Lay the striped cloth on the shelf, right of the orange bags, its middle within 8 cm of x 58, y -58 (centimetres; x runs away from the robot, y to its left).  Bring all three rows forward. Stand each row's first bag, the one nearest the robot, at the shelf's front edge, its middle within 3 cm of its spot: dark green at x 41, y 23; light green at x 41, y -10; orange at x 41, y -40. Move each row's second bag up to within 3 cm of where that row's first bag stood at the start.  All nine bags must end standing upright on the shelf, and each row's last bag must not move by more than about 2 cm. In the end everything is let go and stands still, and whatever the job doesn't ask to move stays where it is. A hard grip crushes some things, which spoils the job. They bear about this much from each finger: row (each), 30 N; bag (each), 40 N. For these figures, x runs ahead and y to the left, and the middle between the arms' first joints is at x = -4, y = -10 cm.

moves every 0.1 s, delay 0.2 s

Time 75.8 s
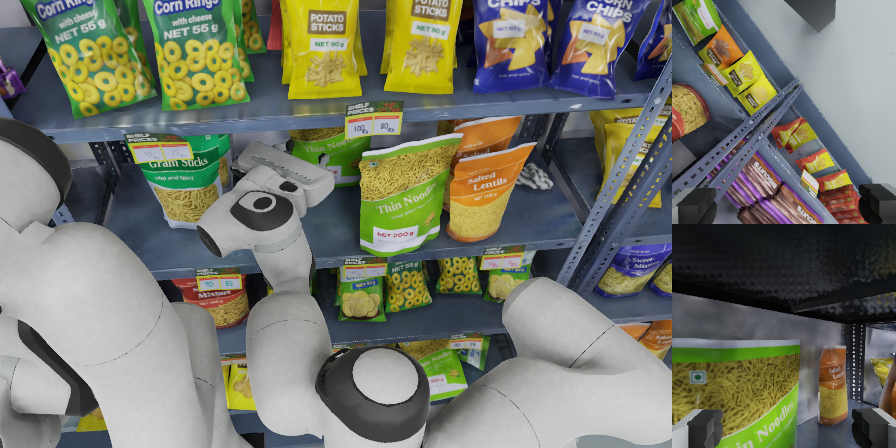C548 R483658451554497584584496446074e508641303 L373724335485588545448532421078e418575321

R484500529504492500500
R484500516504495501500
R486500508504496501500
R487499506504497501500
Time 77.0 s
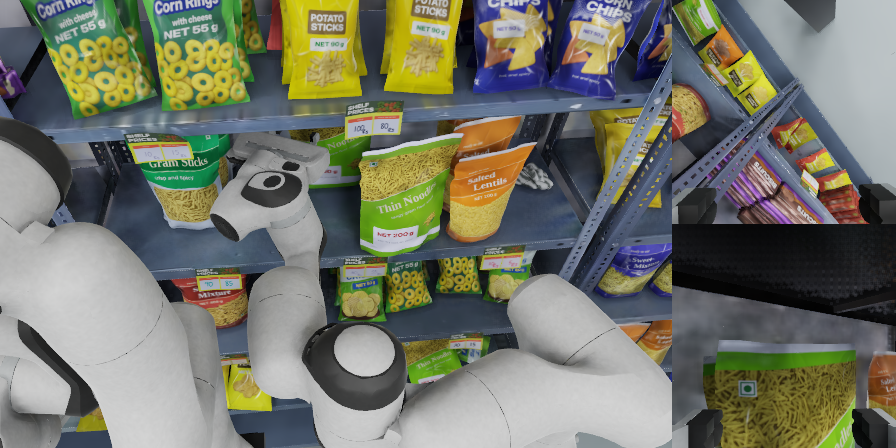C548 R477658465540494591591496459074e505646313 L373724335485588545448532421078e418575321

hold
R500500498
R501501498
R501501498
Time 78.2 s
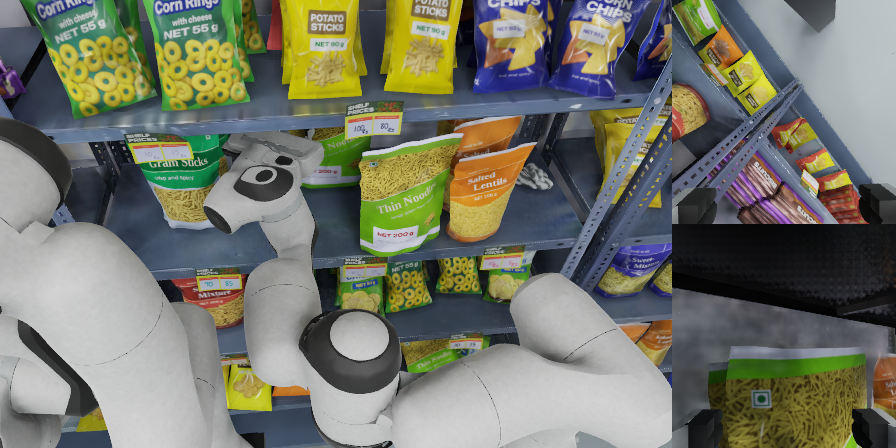C548 R474658471543492590590498456074e503647320 L373724335485588545448532421078e418575321

R514503530497505500500
R516502518497504500500
R514503510497503500500
R507503502497501500500
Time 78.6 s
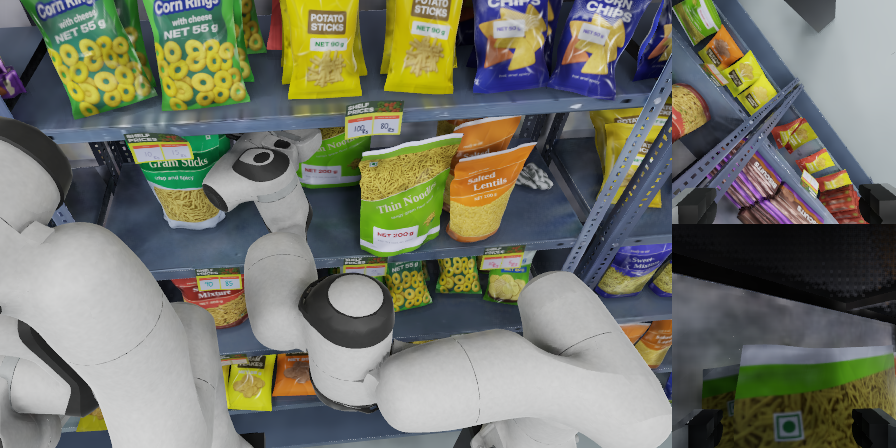C548 R475658483548493588588498452074e502647332 L373724335485588545448532421078e418575321

R503503499497501500500
R501503495497501500495e500492497
R500503492497502500495
R499503489497502500491
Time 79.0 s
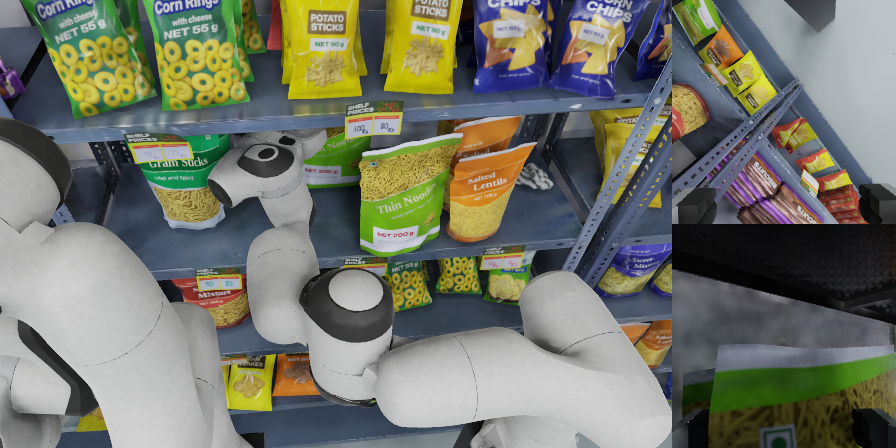C548 R477658484549493587587498451074e502647334 L373724335485588545448532421078e418575321

R498502486497503500494
R500502483497503500495
R501501480497504500492
R505502477497505500495
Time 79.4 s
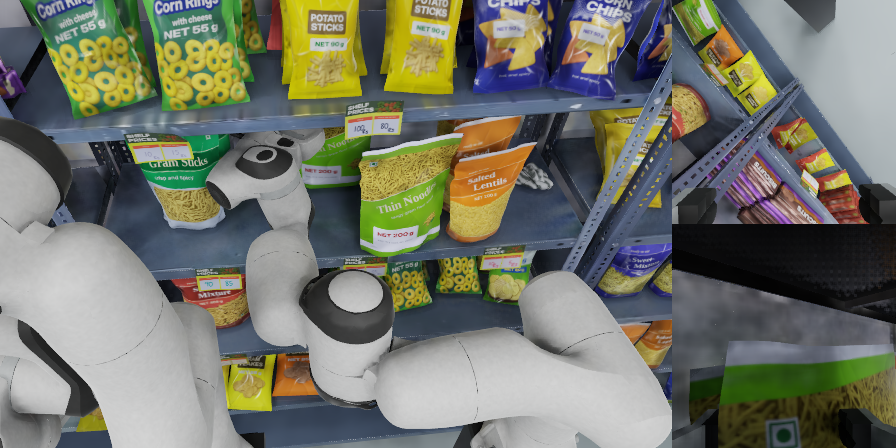C548 R476658483548493587587498451058e502647333 L373724335485588545448532421078e418575321

R509502473497506500491
R513503470496507500491
R516503469496507500491
R517503473496511501491
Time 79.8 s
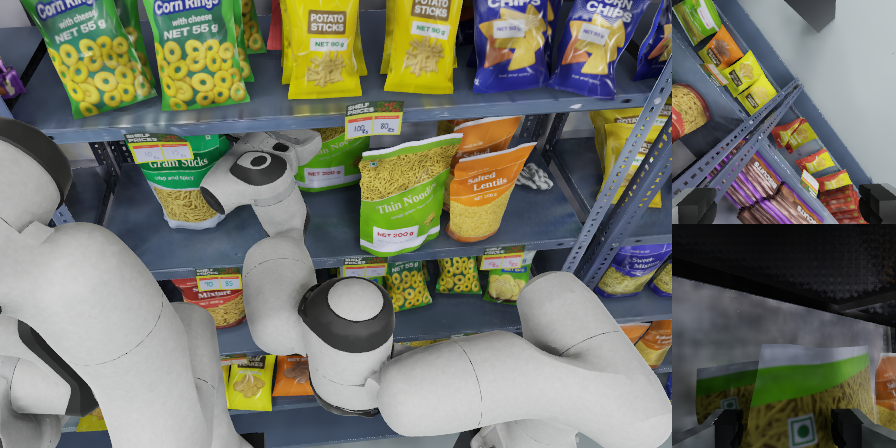C548 R475658479550492586586498450043e502647330 L373724335485588545448532421078e418575321

R518503478496514501491
R518503487496519501500
R518504494495522501507
R513504500495520502506
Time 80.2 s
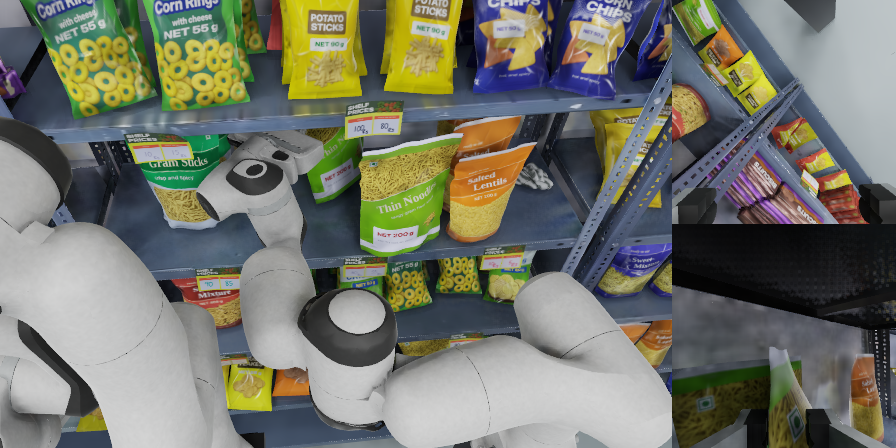C548 R479657472558491581581499442024e503646326 L373724335485588545448532421078e418575321

R508504505495516502505
R504503507495511502505
R502502505495507502500e502488518
R500502502496504502500e502488511
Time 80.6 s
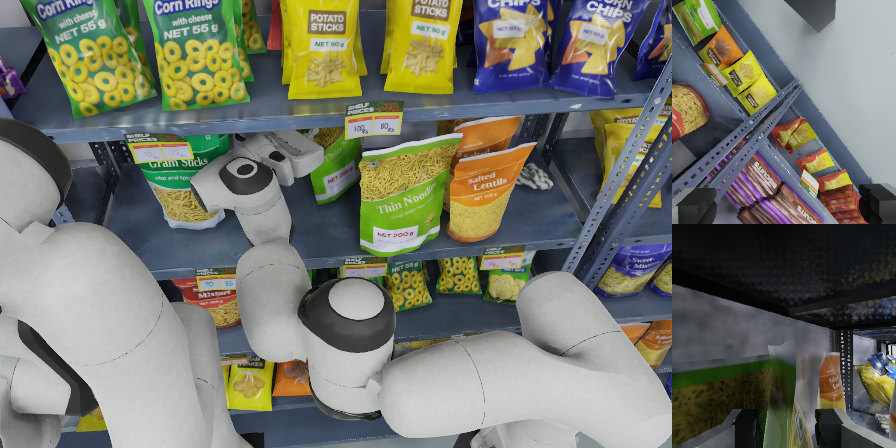C548 R483658471571491570570498429032e502646330 L373724335485588545448532421078e418575321

R500502499496503502500
R500500497496503501500
R500500497496503501495
R500499498497502501495
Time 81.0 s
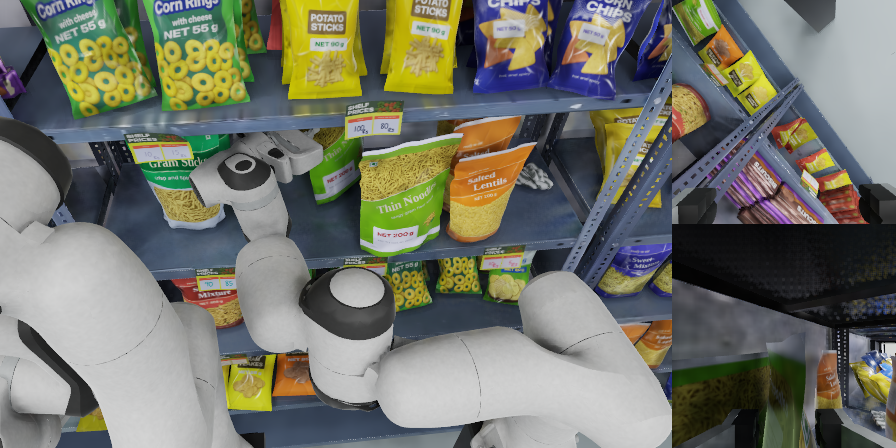C548 R483659473573492568568498427032e502646333 L373724335485588545448532421078e418575321

R500499500498501500491
R500498502499500499491
R501499502500500499495
R501499502501500498492
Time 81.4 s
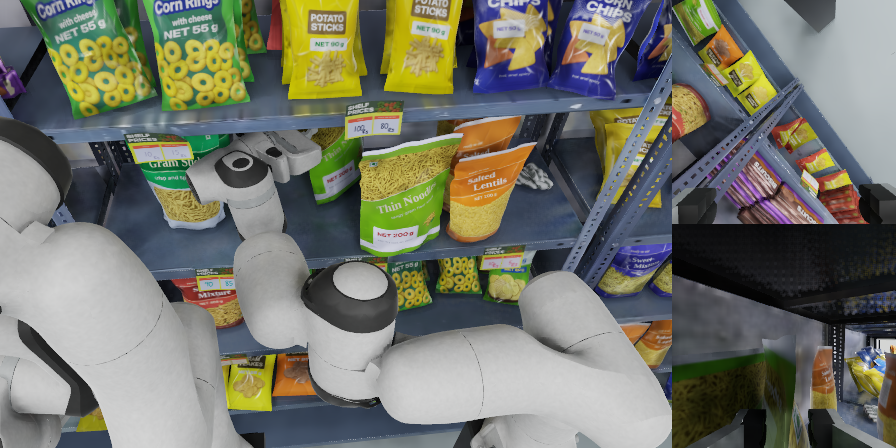C548 R483659472574496567567497425021e503644333 L373724335485588545448532421078e418575321

R500500501501500498495
R500500500501500499493
R500500499501500499495
R501500500501500499495
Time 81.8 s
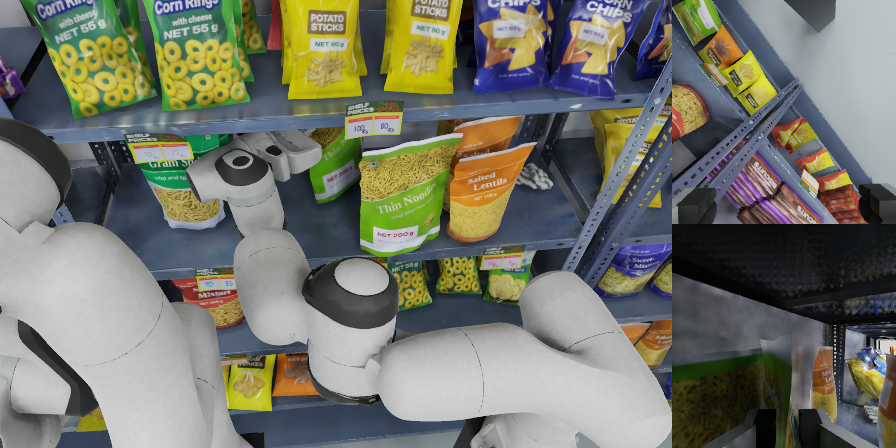C548 R483659472574496567566496425013e503643334 L373724335485588545448532421078e418575321

hold
R501493500501500500505
R501486500
R501486500
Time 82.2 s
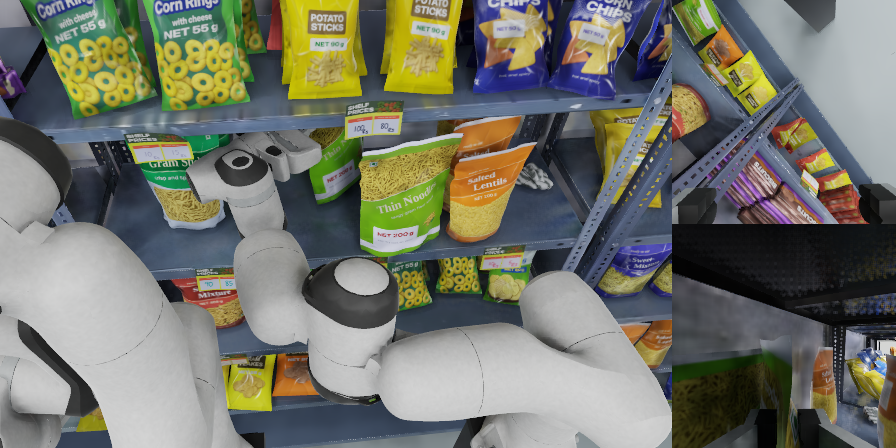C548 R483659472574495567567496425012e503643334 L373724335485588545448532421078e418575321

R501487499
R500489499
R500491499
R500491499
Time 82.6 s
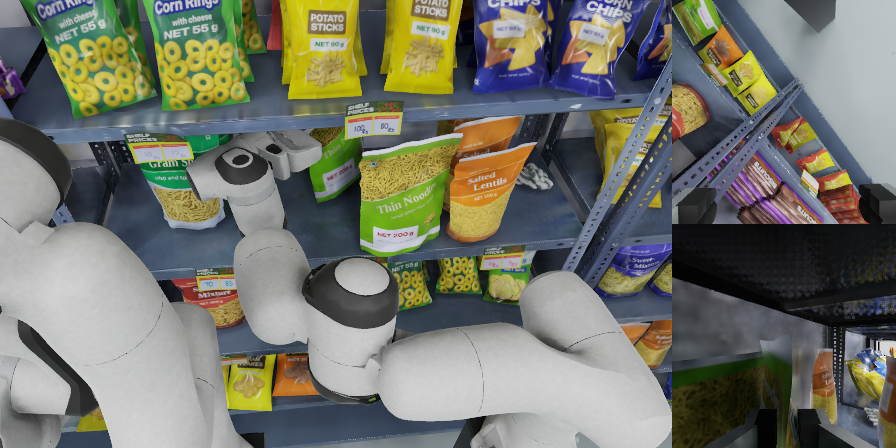C548 R483657472575495566566497425012e503643334 L373724335485588545448532421078e418575321

R500491499
R500492499
R499495498
R499498498
R499500498
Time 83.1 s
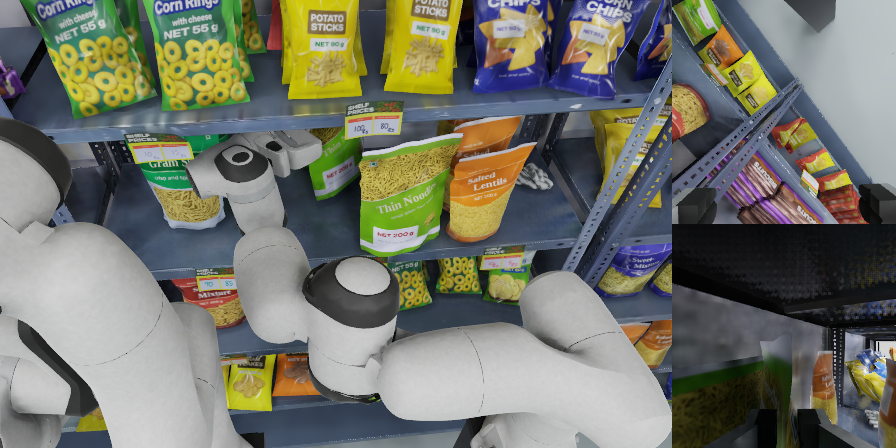C548 R483655473575495566566497425012e503642334 L373724335485588545448532421078e418575321

R499501498
R499501498
hold
hold
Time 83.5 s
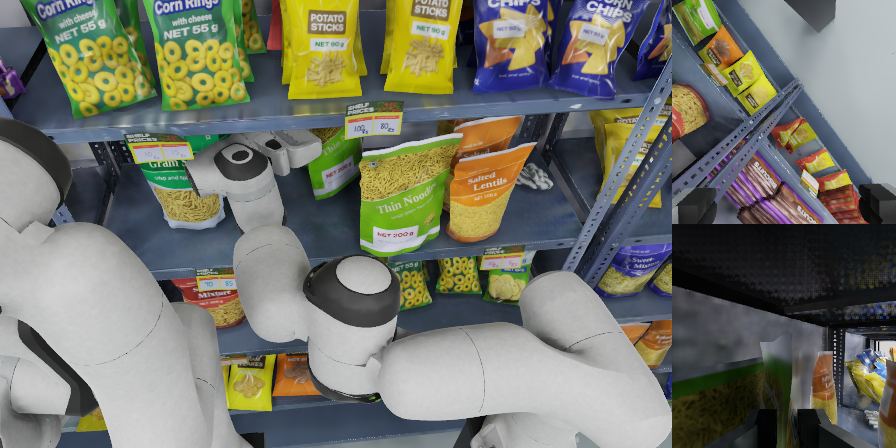C548 R483655473575495566566497425012e503642334 L373724335485588545448532421078e418575321

hold
R502501500
R502501500
R503499498
R504497497501502500500
R508495491503505501500
R512493484505508503500
